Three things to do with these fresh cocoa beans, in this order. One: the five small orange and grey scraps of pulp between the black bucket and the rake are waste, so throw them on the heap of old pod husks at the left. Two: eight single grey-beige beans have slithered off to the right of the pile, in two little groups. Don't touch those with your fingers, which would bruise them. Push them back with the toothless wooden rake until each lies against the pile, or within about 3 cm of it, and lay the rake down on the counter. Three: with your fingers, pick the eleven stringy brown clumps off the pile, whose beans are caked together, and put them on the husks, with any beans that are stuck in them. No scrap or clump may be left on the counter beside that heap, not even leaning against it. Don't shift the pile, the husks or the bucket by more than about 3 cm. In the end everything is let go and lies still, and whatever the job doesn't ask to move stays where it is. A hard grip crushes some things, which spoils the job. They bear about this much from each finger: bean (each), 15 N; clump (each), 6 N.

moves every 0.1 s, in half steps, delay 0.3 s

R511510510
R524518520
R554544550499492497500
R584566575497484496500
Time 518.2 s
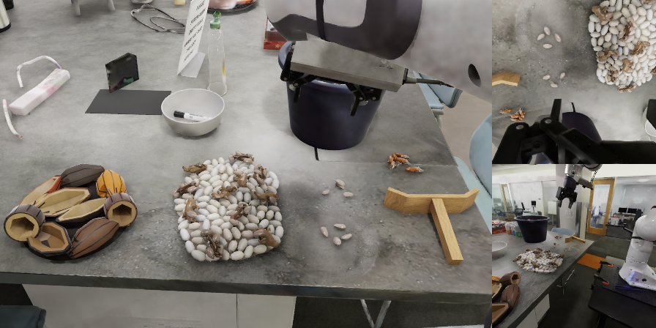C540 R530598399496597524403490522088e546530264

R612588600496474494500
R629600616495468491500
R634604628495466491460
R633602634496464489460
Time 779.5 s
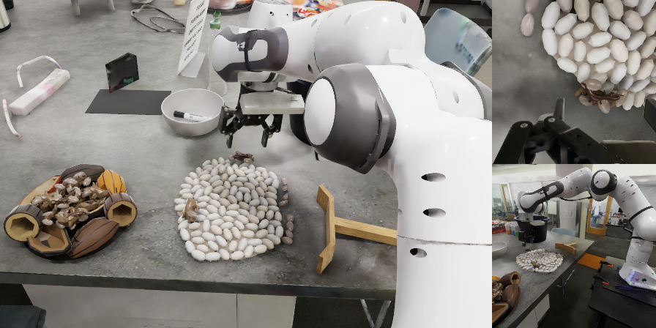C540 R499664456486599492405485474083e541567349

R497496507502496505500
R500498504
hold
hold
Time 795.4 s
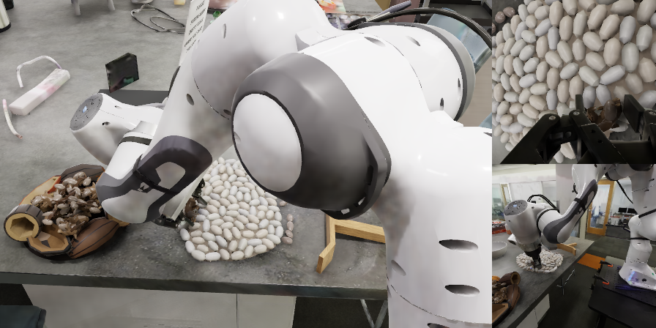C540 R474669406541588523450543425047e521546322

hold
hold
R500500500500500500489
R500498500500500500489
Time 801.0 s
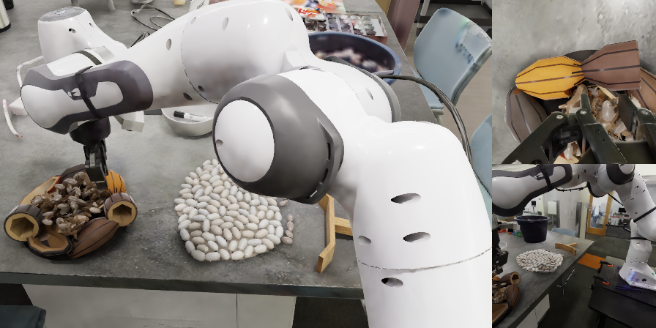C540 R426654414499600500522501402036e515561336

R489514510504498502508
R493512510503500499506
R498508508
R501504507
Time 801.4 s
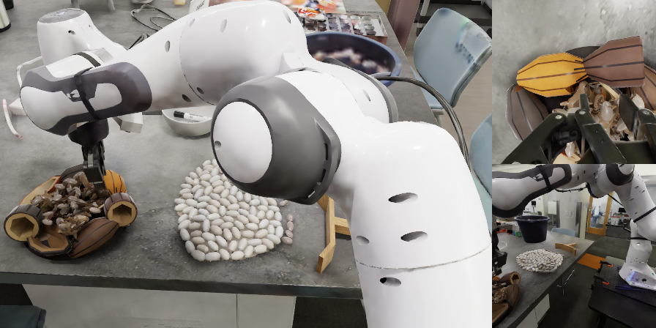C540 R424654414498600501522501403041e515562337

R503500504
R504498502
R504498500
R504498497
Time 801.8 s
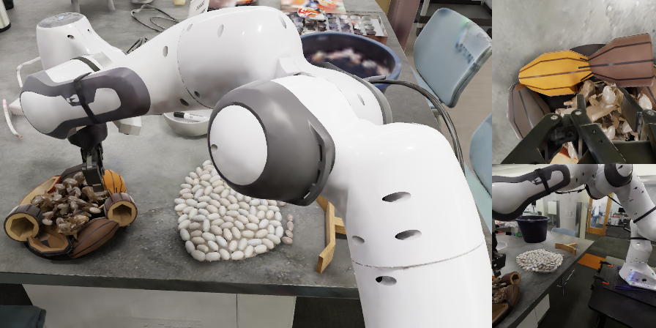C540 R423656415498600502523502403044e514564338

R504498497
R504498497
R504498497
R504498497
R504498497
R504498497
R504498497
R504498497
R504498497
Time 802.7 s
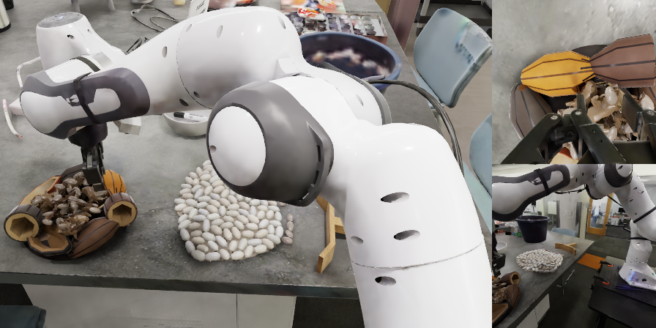C540 R423656416498600502523502403044e514564338

hold
hold
hold
hold
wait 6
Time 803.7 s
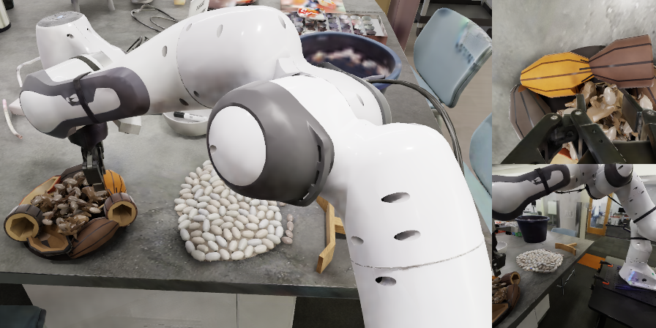C540 R424656416499600502522502403044e514563337

R501486498
R501470498
R497424492501498503525
R491382487503498504525
R474346475505498509522
R463326462506498512513
R456342457505500513500
R458364458504500515500
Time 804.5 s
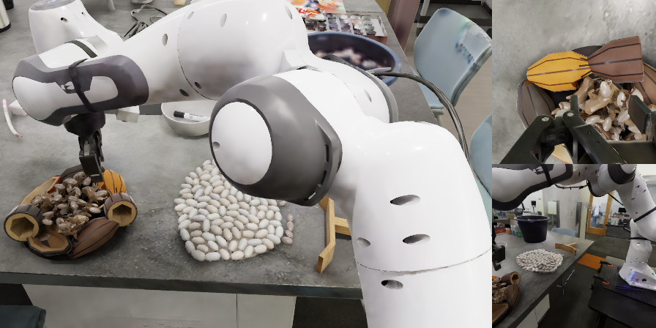C540 R424646415499600504523504403062e515560335

R464406468500500513500
R473440478498500510500
R481474489494500508500
R483492494494500508500
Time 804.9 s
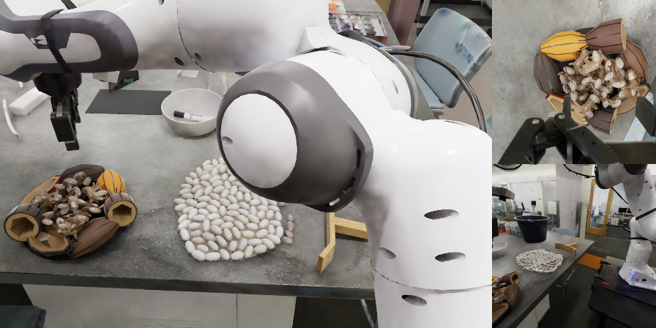C540 R419621410495599511523512403070e517552328

R484502497492500507500
R486502498493500506500
R486502498493500506500
R486502498493500506500
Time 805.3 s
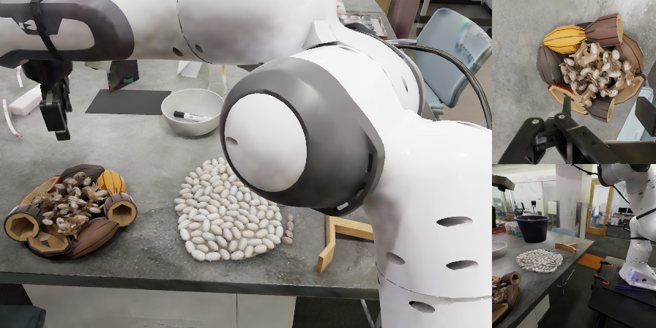C540 R418616408493599512523513404070e517550325

R485502499495500506500
R488502501496500505500
R491502505
R494502504
R496502503
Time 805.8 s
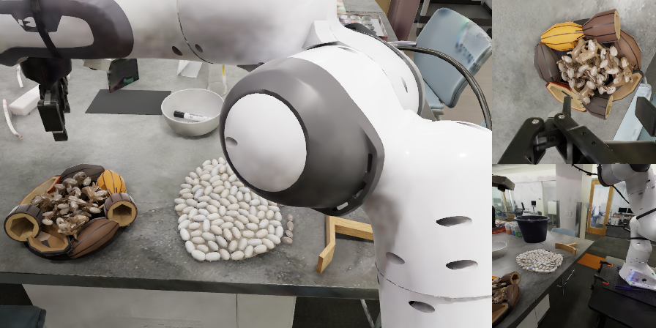C540 R417615408492599510522512403070e517550326

hold
hold
hold
hold
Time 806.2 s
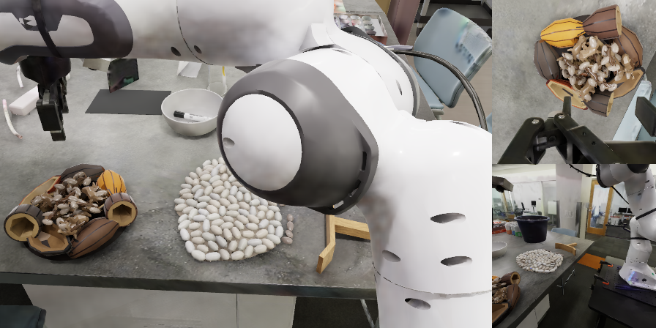C540 R416616408491599509522511403070e516551327

hold
hold
hold
hold
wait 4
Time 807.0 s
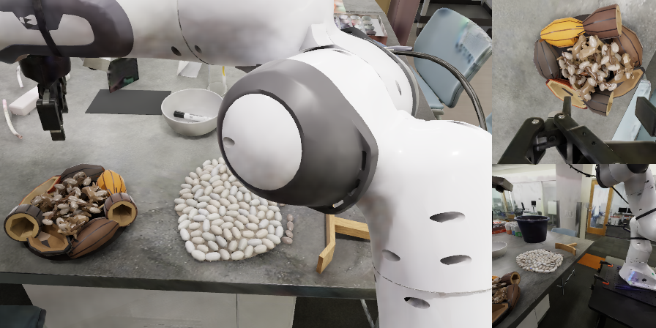C540 R416616408491599509522511403070e516551327

hold
hold
hold
hold
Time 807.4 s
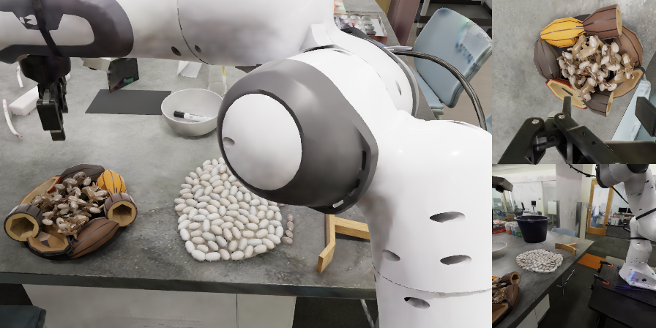C540 R416616408491599509522511403070e516551327

done
